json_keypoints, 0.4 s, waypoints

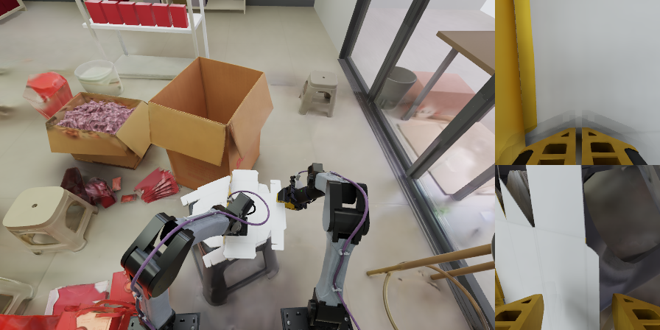R 417 -185 504, 15 65 -74, -12 -73 -67, 43. L 313 12 508, 34 -8 -94, -13 -99 4, 0. Camera -65 -1 1345, 63 -4 -77, -5 -100 2
{"right": {"points": [399.0, -263.1, 593.3, 421.2, -161.6, 525.5, 413.4, -207.7, 483.2]}, "left": {"points": [271.9, 22.4, 620.0, 311.8, 2.5, 508.1, 314.3, 22.3, 507.3]}}

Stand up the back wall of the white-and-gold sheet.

{"right": {"points": [402.5, -257.1, 631.1, 427.8, -161.7, 557.4, 422.2, -203.8, 521.9]}, "left": {"points": [252.8, 24.8, 604.7, 285.7, 6.6, 490.2, 288.7, 26.4, 489.7]}}
